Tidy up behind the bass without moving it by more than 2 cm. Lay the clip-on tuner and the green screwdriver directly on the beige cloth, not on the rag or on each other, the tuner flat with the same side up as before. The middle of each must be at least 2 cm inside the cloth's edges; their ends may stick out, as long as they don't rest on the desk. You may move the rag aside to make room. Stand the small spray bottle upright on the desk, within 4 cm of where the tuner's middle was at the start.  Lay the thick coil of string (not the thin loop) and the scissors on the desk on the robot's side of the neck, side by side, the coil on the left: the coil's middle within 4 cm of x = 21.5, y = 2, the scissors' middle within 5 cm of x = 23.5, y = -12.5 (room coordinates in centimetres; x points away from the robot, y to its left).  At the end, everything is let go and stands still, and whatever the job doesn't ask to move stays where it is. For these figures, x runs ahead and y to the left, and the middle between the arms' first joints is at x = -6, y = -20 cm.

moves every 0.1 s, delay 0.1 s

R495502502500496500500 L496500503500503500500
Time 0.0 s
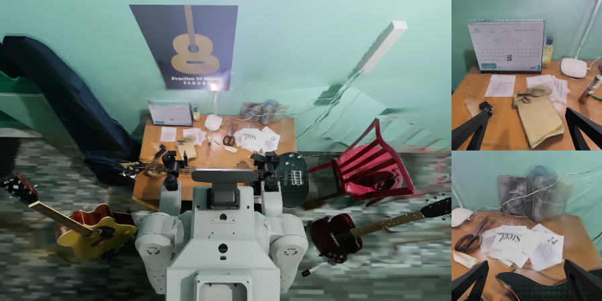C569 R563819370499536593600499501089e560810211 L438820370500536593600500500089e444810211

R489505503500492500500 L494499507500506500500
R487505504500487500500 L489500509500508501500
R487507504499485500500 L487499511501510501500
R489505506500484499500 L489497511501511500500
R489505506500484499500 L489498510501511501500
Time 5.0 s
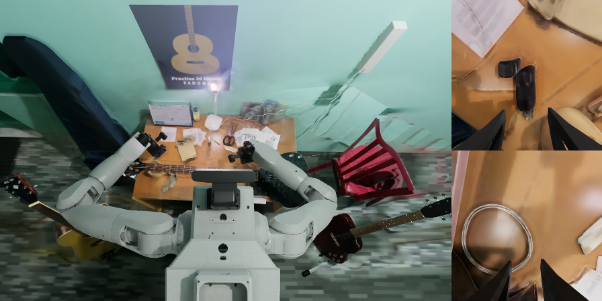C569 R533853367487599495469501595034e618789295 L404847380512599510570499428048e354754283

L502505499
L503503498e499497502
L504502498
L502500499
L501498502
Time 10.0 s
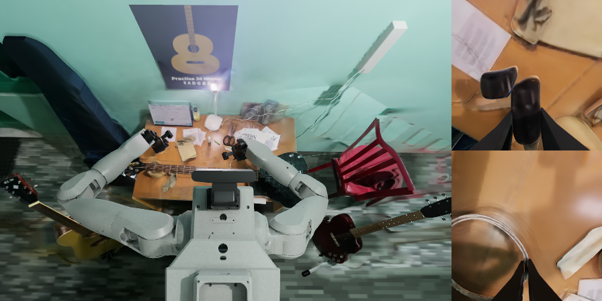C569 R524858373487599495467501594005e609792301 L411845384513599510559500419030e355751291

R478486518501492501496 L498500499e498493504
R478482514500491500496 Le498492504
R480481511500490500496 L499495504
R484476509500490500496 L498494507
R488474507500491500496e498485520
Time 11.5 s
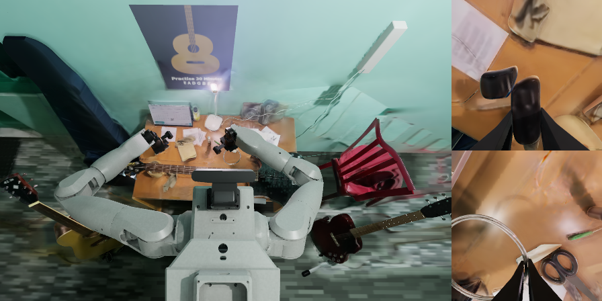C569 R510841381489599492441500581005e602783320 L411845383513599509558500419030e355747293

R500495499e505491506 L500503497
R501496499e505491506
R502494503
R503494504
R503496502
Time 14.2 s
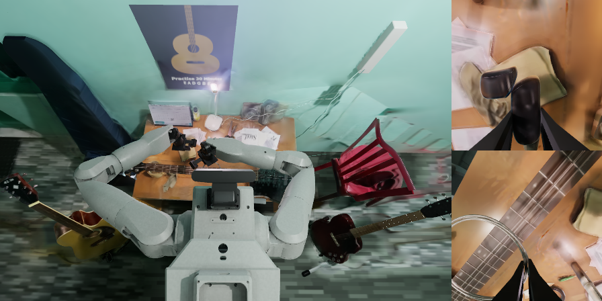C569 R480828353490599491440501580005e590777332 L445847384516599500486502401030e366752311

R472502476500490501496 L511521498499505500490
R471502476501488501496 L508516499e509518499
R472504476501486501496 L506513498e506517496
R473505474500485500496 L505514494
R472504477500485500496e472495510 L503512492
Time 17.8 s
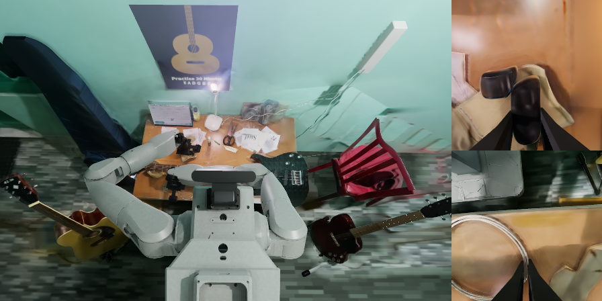C569 R438861325499599487401500511006e545794322 L449857382515599497480500402030e371760312

R500500500500500500514 L500500500500500500516
hold
hold
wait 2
R503487499 L502486502
R506474497 L504473504
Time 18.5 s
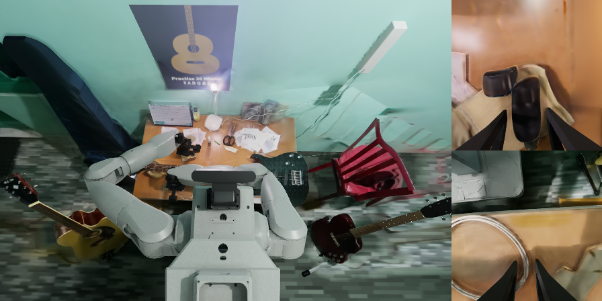C569 R438861324499599486401501510021e546794322 L449857381515599497480500402045e371760312

R510467494498500501500 L506458507500498497500
R516466497497500501500 L508448513501496495500
R525475498497502500500 L505452515501492495500
R528482498497503500500 L507461512500489494500
R520490498e521489512 L506477506499492496500
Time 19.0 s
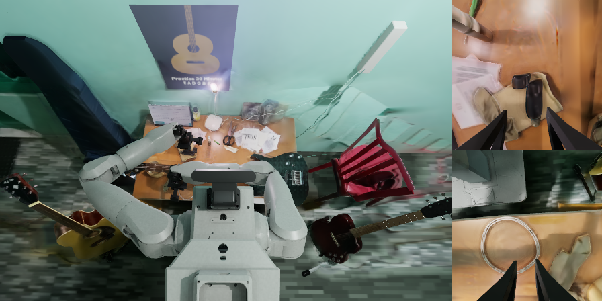C569 R442846322498598483401500510021e552792325 L454839384521598497484500401045e369755312

R521493498498506500500e524488512 L510482506499492497500
R525492501498510500500 L515481509500489496500e504507500
R527490499497512502500 L522476514501487494500e506510502
R531496498496513501500 L524478514501488494500
R531498498496514500500e538495498 L528486510499490495500
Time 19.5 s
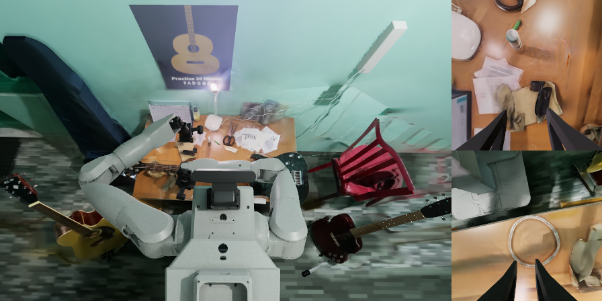C569 R455840321494597478403499525021e566789327 L459824392530595503507501400045e370756313

R529497499496514501500e536492500 L531489510499491496500
R527494504497513501500 L529502510499494498500
R526495505497514502500 L527513509
R526497505497515502500 L518520505
R527499501496514501500e535497488 L513521500
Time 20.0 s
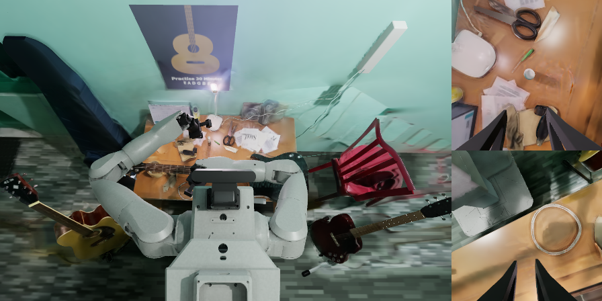C569 R468837322485596474412499548021e583788324 L473823397535594506517500401045e377761318

R527498502496514501500e534496488 L507514500
R526496505497515502500 L503509501
R525496506498516502500 L502504501
R526499504497515502500 L502502500
R525499504497515502500 Le499494503
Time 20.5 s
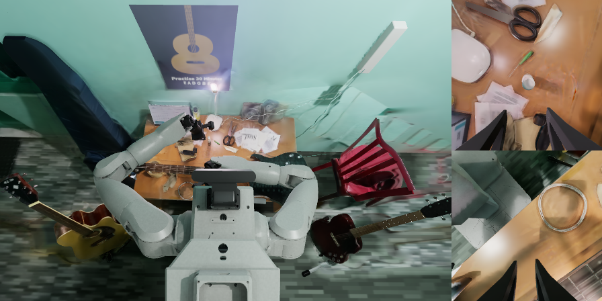C569 R479835324475593474428499569021e599787316 L475828397534594505517499402045e380764319

R525499505497516503500 Le498493504
R525498506497516503500
R526499505497516502500 L499495505
R526500506497516502500 L499497503
R525499506498516503500
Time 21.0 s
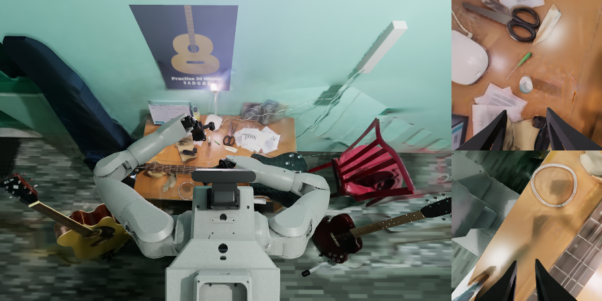C569 R490833328463591479450499586021e613787304 L476829397534594505517499401045e380763319

R526499506498517503500 L500503498
R526500506497517503500e522503463 L500502499
R527500507498517503500e520503462 Le498493503
R527501506498518503500 Le498492504
R527501504497518503500 L500498501
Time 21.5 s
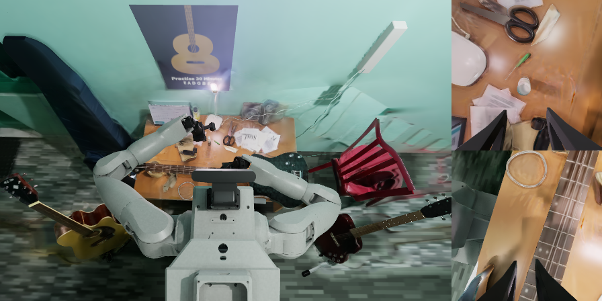C569 R501830335453588490475498597021e622788290 L476830396534594504517498401045e380762320

R528501507498518503500 L500498502
R529500510499518503500
R529500508498518503500 L500502499
R529501509498518503500 L500500500
R529500510499518503500
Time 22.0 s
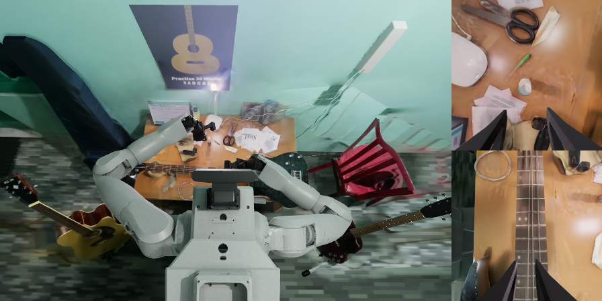C569 R516827343445583507511499599021e631786272 L477830396534594504516499401045e380761321

R530501510499518502500 Le498493503
R530501510499517501500 Le498492503
R527501509499514501500 L499498501
R523501508499511500500 L498498502
R517501506498509500500
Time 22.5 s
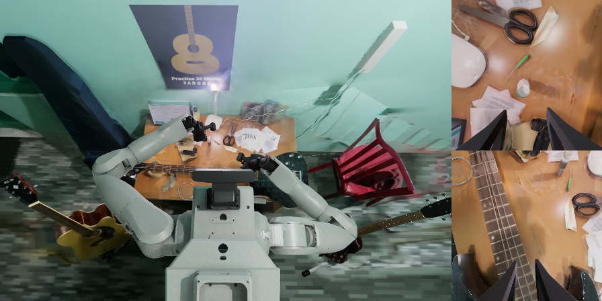C569 R529825351446581523538499593021e633786260 L477830396535594504516498401045e379760321

R514500505499506500500 L499502498
R512500505500503500500e509490501
R510500504500502500500e511488504 Le498492504
R512500505 Le498491504
R510500506 L500498502
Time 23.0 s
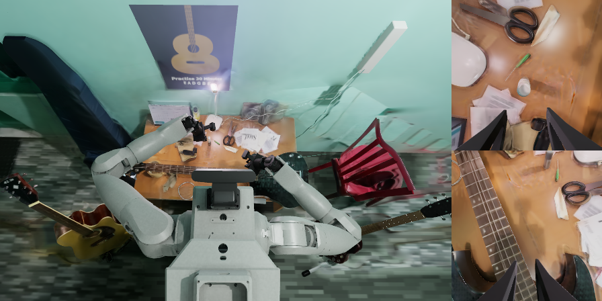C569 R536825352448581526547502588021e636784257 L477830396535594504516498401045e379758322

R508499506 L501497503
R507499505
R506499505e509488508 L501502498
R507499505e511486509 L500501498
R507499505 L501501499e499494503
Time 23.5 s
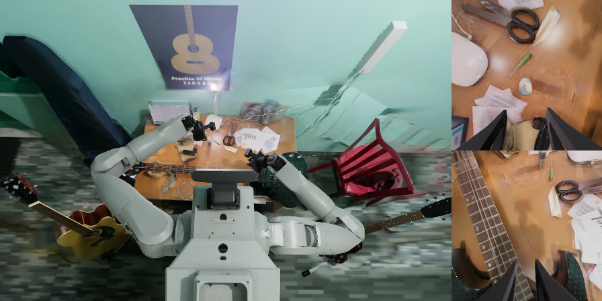C569 R539824355448581526547502588021e638781258 L476830396534594504516499401045e379757323

R503500502 Le499494503
L499498502
L500498501
hold
L499502499
